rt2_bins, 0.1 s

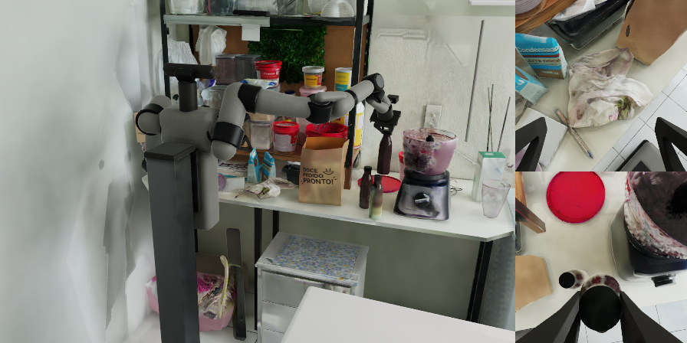R 551 -569 343, 57 -7 -82, -14 -99 -1, 30. L 462 -7 243, 55 -50 -67, -68 -73 0, 89. Base. Camera -1311 -806 838, 87 36 -34, 39 -92 0

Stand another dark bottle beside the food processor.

0 130 129 123 128 126 127 255 128 128 128 128 128 128 1 128 128 128
